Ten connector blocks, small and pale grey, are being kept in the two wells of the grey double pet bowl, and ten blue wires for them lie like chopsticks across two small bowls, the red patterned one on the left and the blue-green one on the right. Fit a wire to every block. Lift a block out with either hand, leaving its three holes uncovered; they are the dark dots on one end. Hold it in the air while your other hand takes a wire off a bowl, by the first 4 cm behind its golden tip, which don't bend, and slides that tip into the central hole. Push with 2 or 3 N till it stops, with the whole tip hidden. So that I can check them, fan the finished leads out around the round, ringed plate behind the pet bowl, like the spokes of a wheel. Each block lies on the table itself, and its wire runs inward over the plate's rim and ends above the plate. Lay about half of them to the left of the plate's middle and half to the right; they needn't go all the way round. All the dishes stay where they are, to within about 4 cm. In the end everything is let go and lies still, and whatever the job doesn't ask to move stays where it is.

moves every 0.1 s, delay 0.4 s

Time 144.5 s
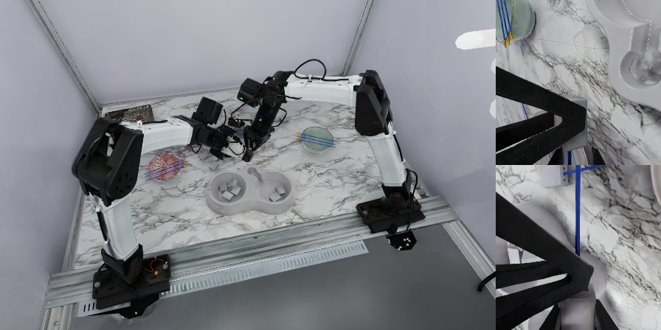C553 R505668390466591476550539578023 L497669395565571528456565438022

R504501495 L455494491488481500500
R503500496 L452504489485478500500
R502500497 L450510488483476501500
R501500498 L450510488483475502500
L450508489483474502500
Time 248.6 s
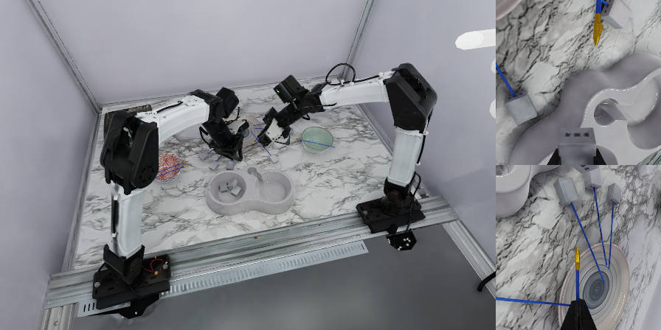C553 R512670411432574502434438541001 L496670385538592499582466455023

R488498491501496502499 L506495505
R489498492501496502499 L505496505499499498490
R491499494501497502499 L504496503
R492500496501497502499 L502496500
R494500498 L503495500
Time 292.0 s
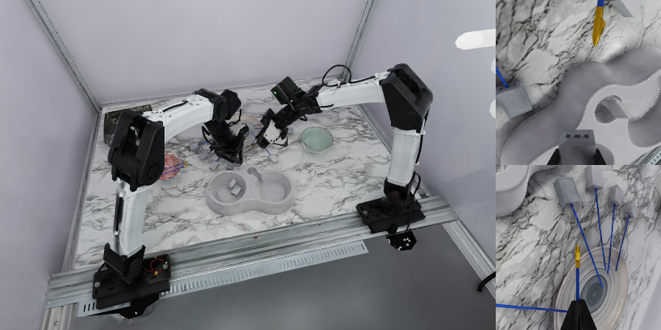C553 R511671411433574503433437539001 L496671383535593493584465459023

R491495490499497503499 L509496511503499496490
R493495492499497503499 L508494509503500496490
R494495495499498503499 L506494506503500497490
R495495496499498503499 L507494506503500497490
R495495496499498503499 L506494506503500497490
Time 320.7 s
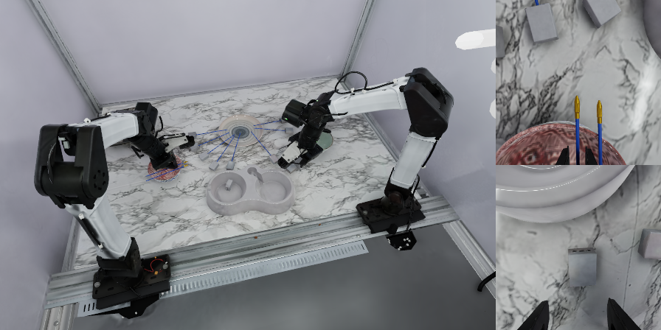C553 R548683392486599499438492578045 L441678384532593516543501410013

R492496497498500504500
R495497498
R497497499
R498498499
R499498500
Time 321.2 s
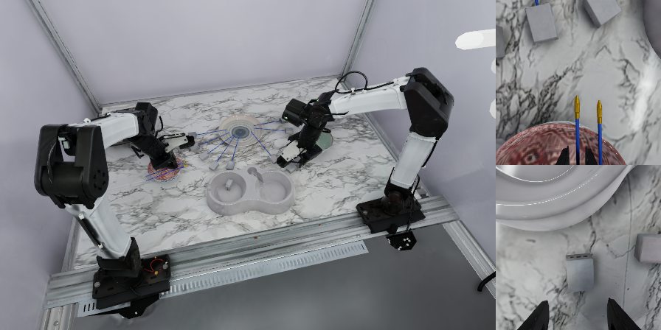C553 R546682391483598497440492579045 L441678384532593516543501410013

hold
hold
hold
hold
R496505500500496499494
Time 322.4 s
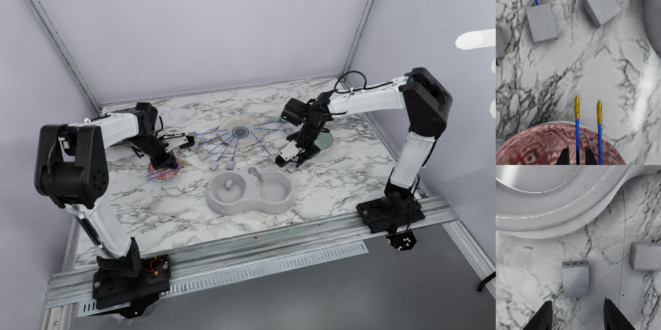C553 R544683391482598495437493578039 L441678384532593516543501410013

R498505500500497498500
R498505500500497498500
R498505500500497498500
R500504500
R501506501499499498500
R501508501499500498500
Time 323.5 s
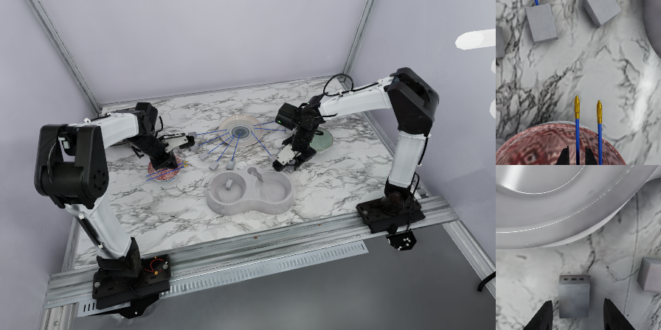C553 R543688391486599492434497575039 L441678384532593516543501410013

hold
hold
hold
R501500501500501500470 L500500500500500500488
R501500501500501500470 L500500500501500500488
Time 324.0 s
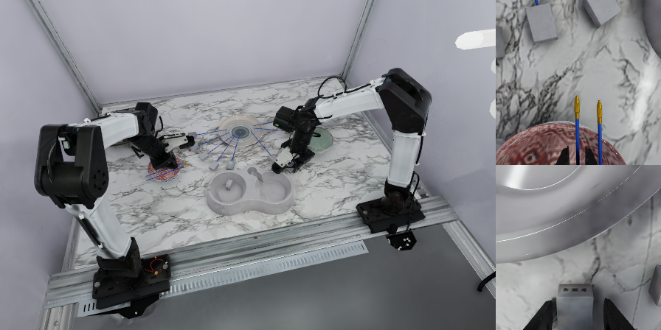C553 R543690391489599491434500575039 L441678384532593516543501410013

R501500501500501500481 L500500500501500500495
R501500501500500500487
R501500501500500500487
R500500500500500500487
hold
hold
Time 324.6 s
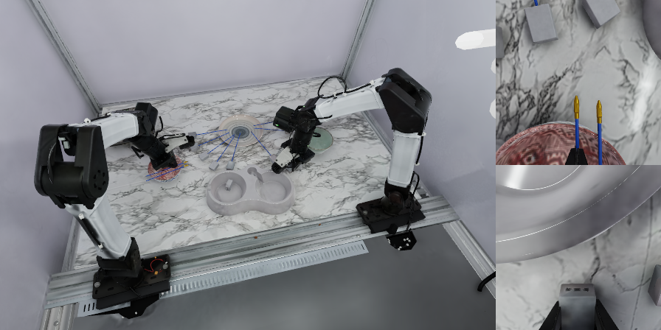C553 R543690391489599491434500575023 L442678384533593516543501410001

R500485501503501504490
R501470502506501508490
R501465502507501510490
R499463499504504509490 L502489501504504501500
R498469496500508506490 L504479502509507501500
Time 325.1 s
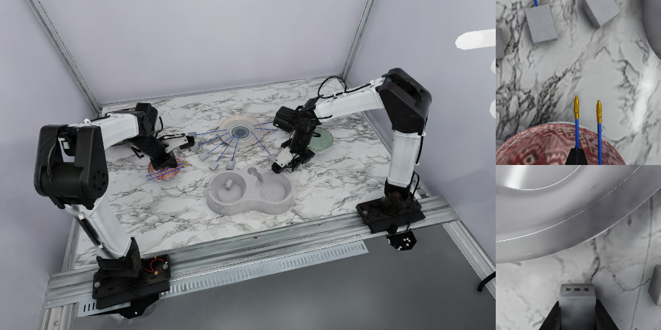C553 R543690391489599491434499575023 L442678384533593517543501410001

R494482494494515501490 L511476506513513502500
R488485493490521500490 L518477510516517502500
R481485493488525500490 L523485514517520502500
R479491490486526499490 L528491517518522502500
R480497486483526497490 L529494519519522501500
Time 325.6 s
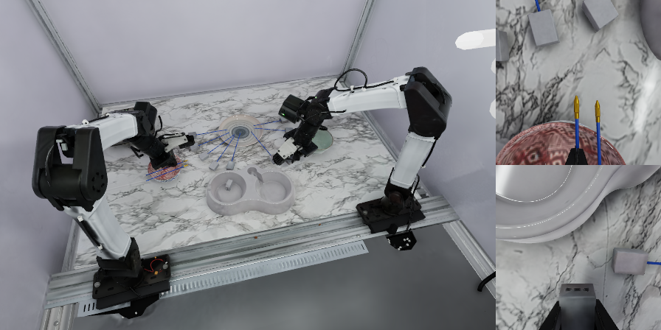C553 R542679392479598498439489578023 L442674384533592521541506409001

R481498486483527497490 L530492521520522501500
R480496487483528498490 L531491523521523500500
R480495487483528498490 L533490524522523500500
R479495487483528498490 L534491523522524499500
R479495487483527498490 L534493523521523499500
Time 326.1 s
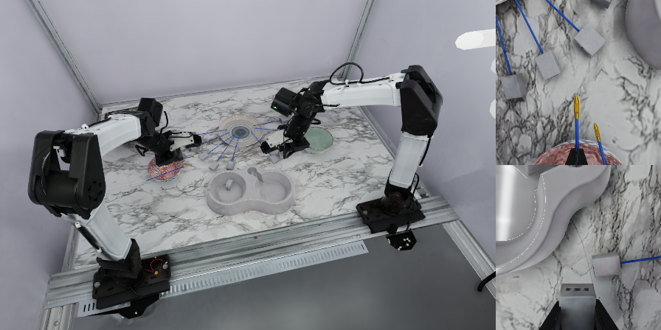C553 R533674392477597494463497593023 L449672388536589529519523405001

R479496486483527498490 L534494523520524499500
R479495486483527498490 L534496523520524500500
R478495487483527498490 L535499522519524500500
R477495487483527498490 L536500522519524500500
R478495488483526498490 L541498525517522499500
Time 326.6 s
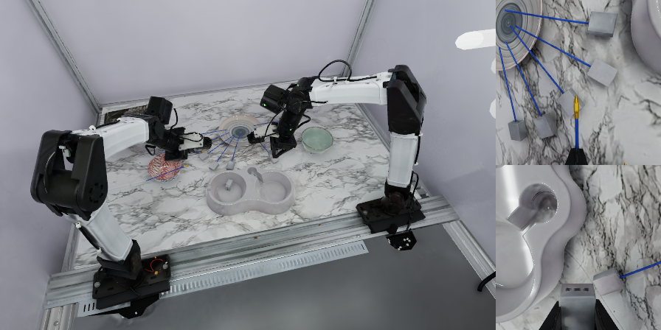C553 R525672391474596488494510599023 L458669394544581538496545411001

R480496488484525499490 L547496528515520498500
R484497489486520499490 L545493528512516498500
R486497490487518499490 L546487522511514497500
R486497492489516499490 L542486513509512496500
R486498493489514499490 L538488506506511496500
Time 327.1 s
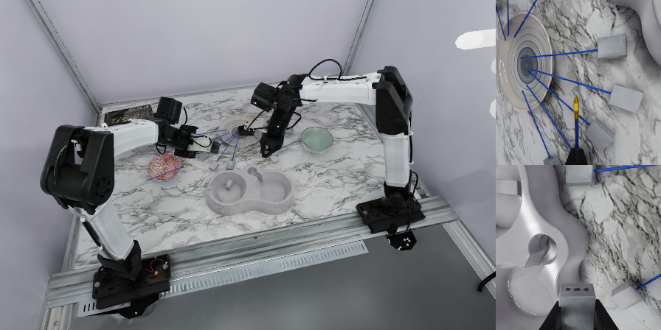C553 R516670389471594483524525594023 L468672399552576539474557422001

R488499493490512499490 L535491504505509497500
R491500493491509499490 L530493505504508497500
R491500495493507500490 L526493505504507497500
R491500497494506500490 L523493505504506497500
R489500499495505501490 L521493505503505497500
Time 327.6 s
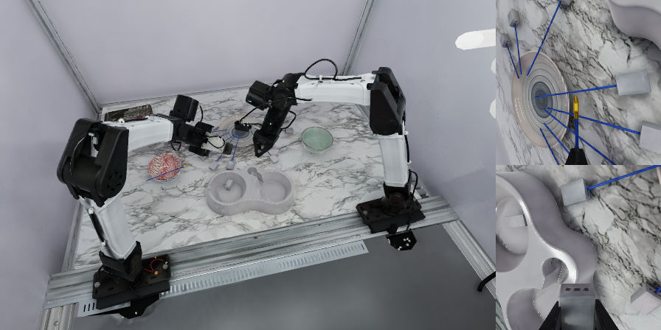C553 R512668388468593480541533585023 L480671401557573537465562430001

R489500499495504501490 L521493505503505497500
R490501500495504501490 L521493504503505497499
R490501500495504501490 L521493504503505497499
R492501500496503501490 L519493505503505497499
R495500498496502501490 L517493507503504497499
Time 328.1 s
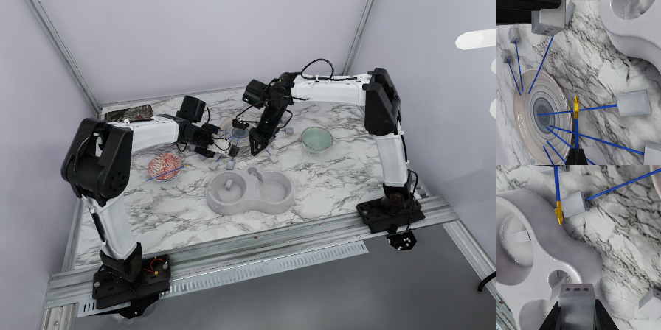C553 R509668389467592480547535581023 L484671399559573534462562432001

R497500496496501501490 L515493508503504497499
R497500496497501501490 L514493509503503497499
R497500496497500501490 L514493508503503497499
R497500496497500501490 L513494508503503497499
R498500497 L512495507503503497499
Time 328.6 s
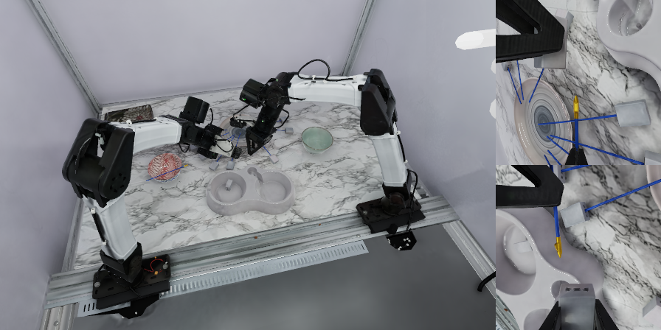C553 R507668390466592479549536579023 L486671398560573533461562432001

R498500498 L508496505502502498499
L504497503
L501498501
hold
hold
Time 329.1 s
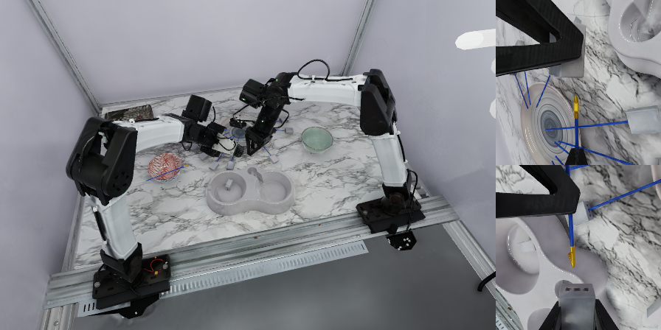C553 R506668389465591477549539578023 L489670399562571533461565434001

hold
L501500498
L504498496500501500499
L505498495
L504498496
L501498497
L499498499
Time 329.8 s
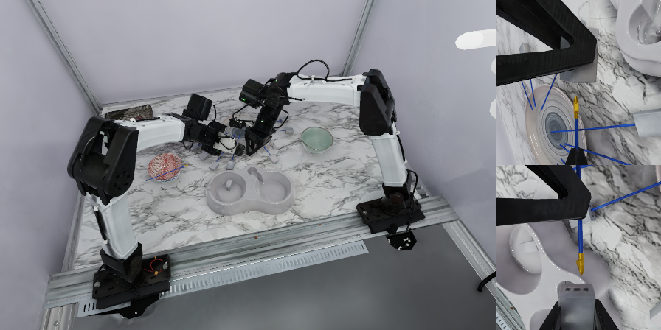C553 R506668389465591477549539578023 L490669400563570533461565435001

L498498499
L498498499
L498498499
L498498499
L498498499
L501498497501501500499
L503498496
L503498496
L503498496
L501498497
L501498498
L500498498
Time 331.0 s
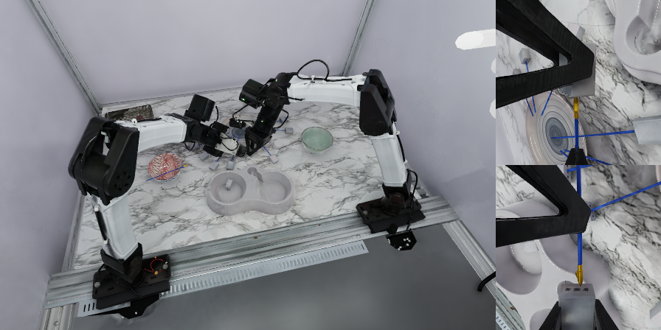C553 R506668389465591477549539578023 L492669399563570532460565436001

L500499498
L500499498
hold
hold
L498501501
hold
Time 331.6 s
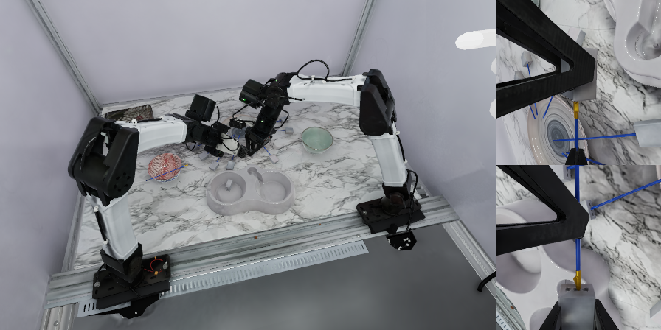C553 R506668389465591476550539578023 L493668398564570532459566437001

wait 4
L503501498500501501499
L506501496
L507501496500502501499
L509501495500503500499
L510501494499503500499
L511501493499504500499
L511501493499504500499
L511501493499504500499
L510501494499503500499
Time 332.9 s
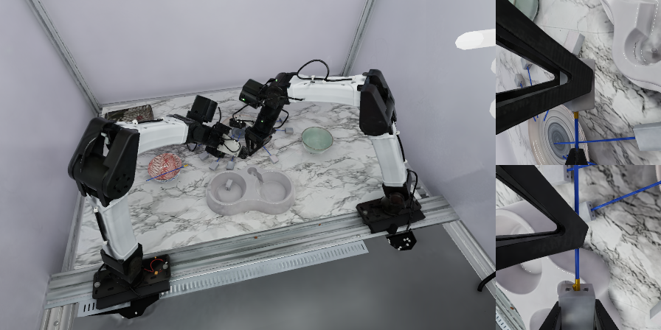C553 R506668389465591477549539578023 L494668397564570532459566438001

L507501495
L506501496
L505501497
L505501497
L504501497
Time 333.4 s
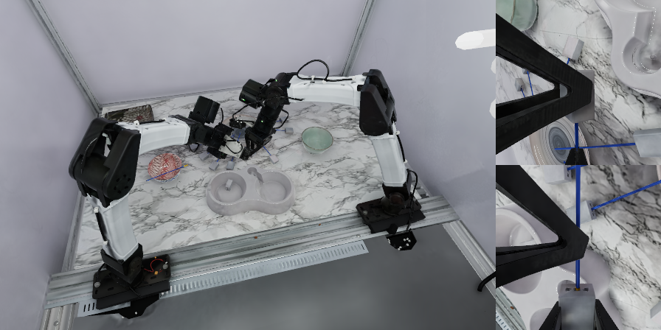C553 R506668389465591476549539578023 L495668396564570532457566438001

L503501498
L503501498
L503501498
L503501498
L503501498
L503500498
L503500498
L502500499
L502501499
L502501499
L502501499
L502501500
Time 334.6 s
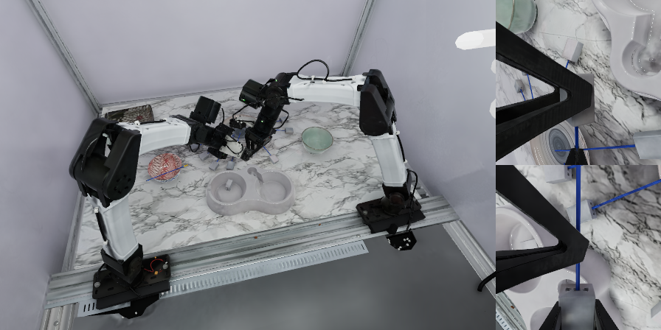C553 R506668389465591476549540577023 L496668396563571531457566438001

L502501500
L502501500
hold
hold
L502500499
hold
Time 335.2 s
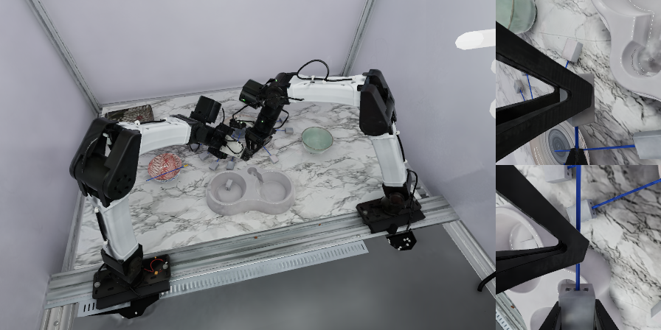C553 R506668389465591476549539578023 L496668396563571531456566438001

L500500500499500499515
L498500502499500499515
L498500502500500499519
R503501498 L492501507501497501507
R505502496498500497490 L488501510502495502505
R505501497 L488501510502495502500
R505501497 L488501510502495502500
R504501497 L487501510502495503500
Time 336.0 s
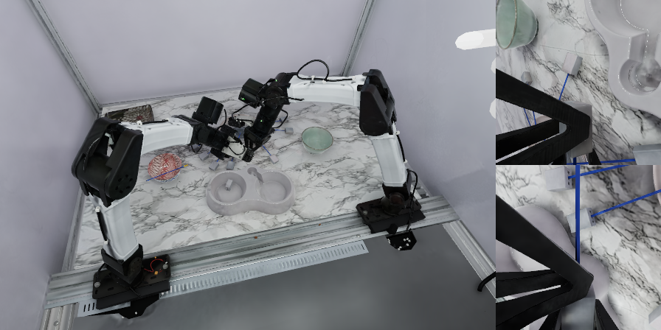C553 R505668390463590478549539578023 L499668394567569526456566439021

R504502497 L488501510502495503500
R504502497 L490502508502496503500
R503502498 L485497507502496503500
R502501498 L480493506501496502500
L474486502501497502500
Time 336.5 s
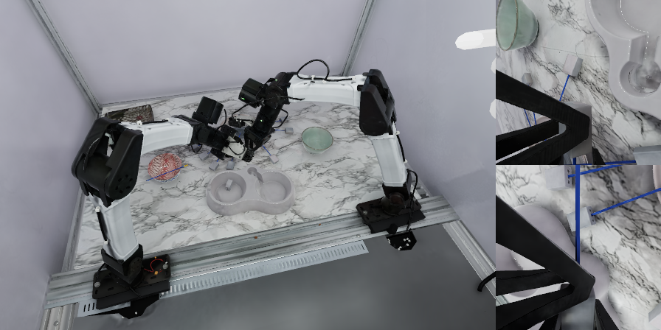C553 R505668390464591478549539578023 L499668394567569526456566439022

L471480498
L468478492498495501500
L467477487495491500500
L465486482491486499500
L463498477486483499500
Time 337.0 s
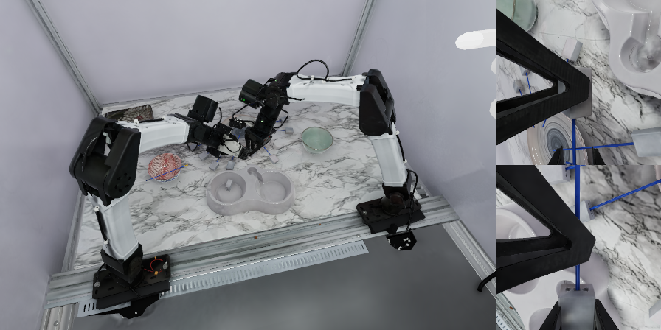C553 R506668389465591477550539578023 L492668397564571530457565437022

L461507476482480500500
L460509478481478500500
L460508478482476500500
L459507477482476500500
L459507477482476500491
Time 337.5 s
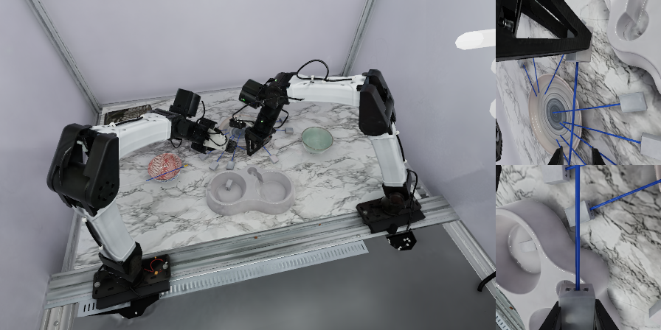C553 R506668389465591477550539578023 L480662395560572534468562428022

L460507478482476500491
R512505507505500498490 L461509477482477500494
R524510514510500496490 L463510476482478500500
R527511516511501496490 L471508478485482500500
R532505523516500496490 L474507479486484501500
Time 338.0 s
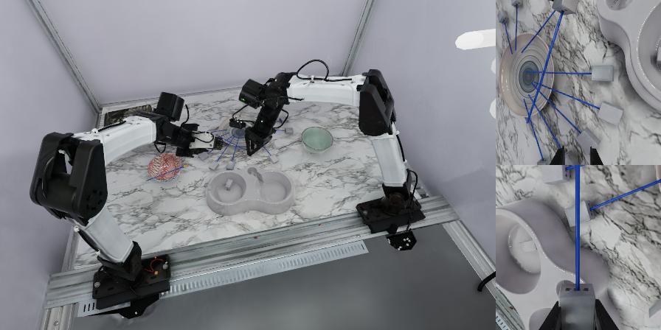C553 R506668389465591477550539578023 L467663391551578536489548413014

R531496529520499499490 L475507479486484501500
R534496531522499499490 L474507478486484501500
R537499533523499497490 L472507479486483500500
R537503534524499496490 L472506478487483500500
R537505535524498495490 L473507478487484500500
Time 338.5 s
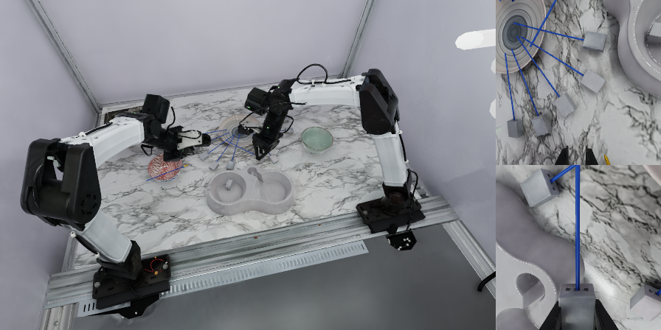C553 R516676392474595483554529579023 L456665387544583534508534407013

R526500528519498497490 L480506479489488501500
R521502526519498498490 L482507480489488501500
R516503524518498498490 L483507480489489500500
R518507521518498497490 L481507480489488500500
R517505521517499498490 L482506481490489500500
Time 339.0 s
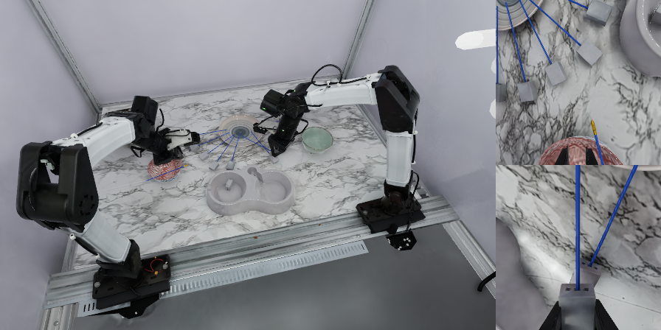C553 R531681400482598501556509582023 L447666385538586533526524406013

R512500520515499499490 L486506482491491501500
R507497517512499500490 L490509483491493501500
R502496515509499500490 L492511483491493501500
R501498511507499500490 L492513484491494500500
R502501509505499498490 L492515484490494500500
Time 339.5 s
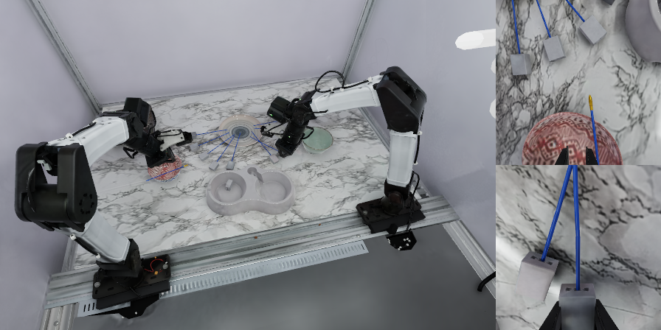C553 R538688404487598513555496583023 L441667383535589530536517408013

R503504507504499497490 L492516484490494500500
R504507507503499497490 L493518484489494501500
R504508506503499496490 L494519484489495501500
R504507506503499497490 L496517485490496501500
R503504507503499497490 L496514485491497501500
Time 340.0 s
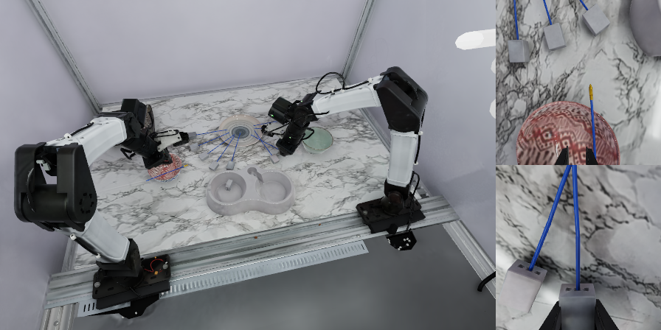C553 R537688406486598517555493583023 L439668382534590529541514410013

R503502507503499498490 L497512485492497500500
R503502507503499498490 L497511485492497500500
R503501507503499498490 L497511486493498500500
R502501506503499498490 L498510487493498500500
R501500504 L499507491495499501500
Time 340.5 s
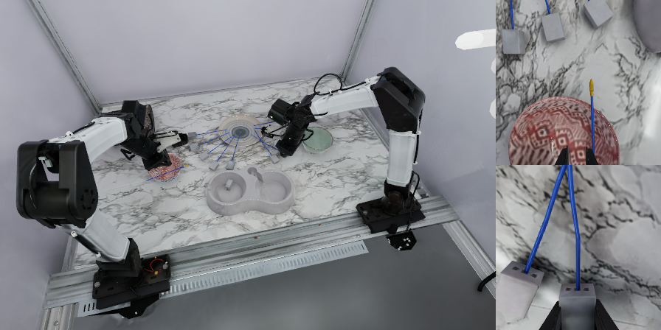C553 R538689406488598516555493583023 L439670381533591527543511410013

R500500503 L500503495
R499499502
R499499501
R498499500
hold
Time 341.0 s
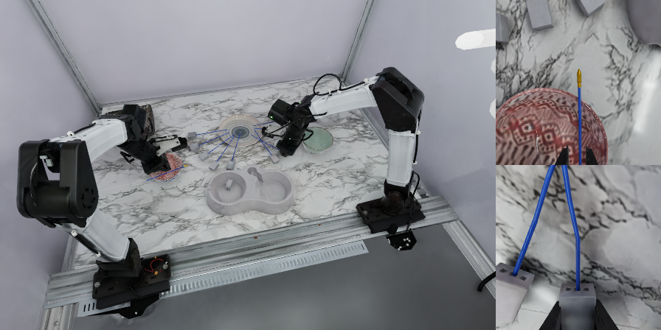C553 R539690407490598518554490584023 L438673378532592521545505411013

hold
hold
hold
hold
hold
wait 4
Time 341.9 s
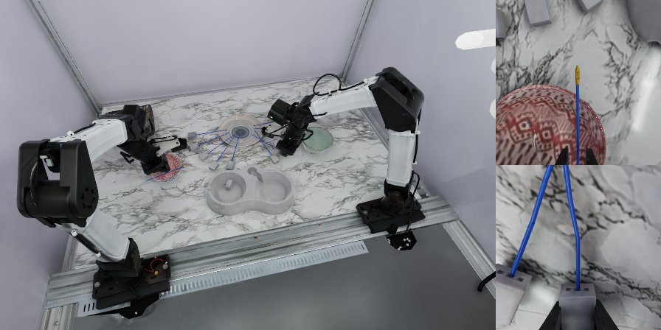C553 R539690407490598519553489584023 L437673378531593521545505411013

hold
R500500499500500500522
R500500499500500500522
R500500500500500501519
hold
hold
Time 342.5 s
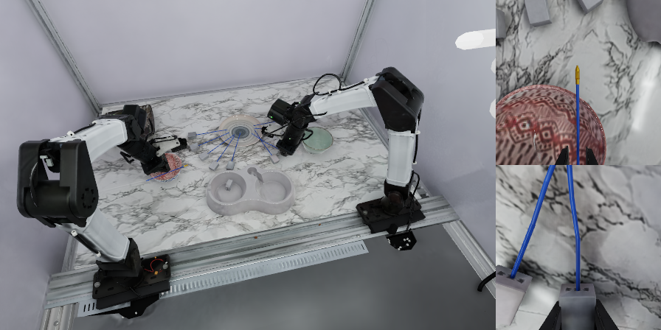C553 R539690407490598519553489584025 L437673378531593521545505411013

hold
hold
R501500498
R501485498502500503500
R502470498504500507500
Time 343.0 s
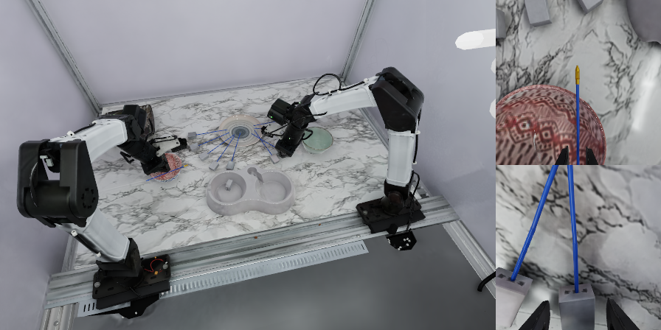C553 R538690408489597519554489584044 L437673378531593521545505411013

R501458498505497509500
R500449498505494510500
R494453494503486508500
R492463487500479503500
R485475481499475500500
R477478478499472500500
R473484474499471501500
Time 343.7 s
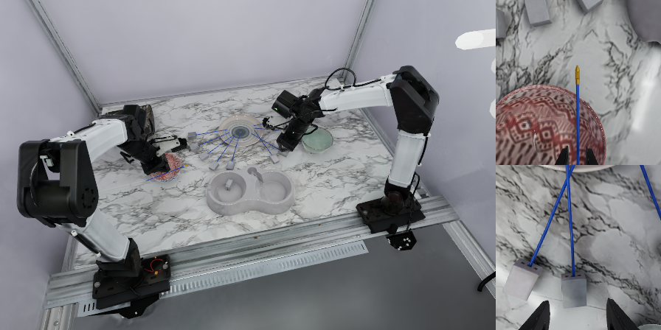C553 R537678408479594525552489585044 L437673378531593521545505411013

R471490471498470500500
R471497471497470499500
R472501471497470498500
R472502471497470499500
R472500470498470500500
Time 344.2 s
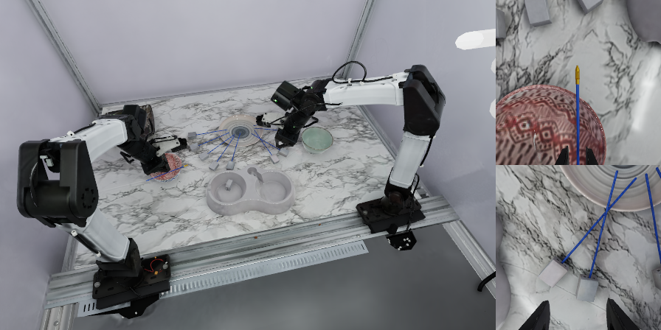C553 R530670403471594518526489596044 L437673378531593521545505411013

R471499471498470500500
R471498471498470500500
R471499471497470500500
R473500470497470499500
R474500469497470499500
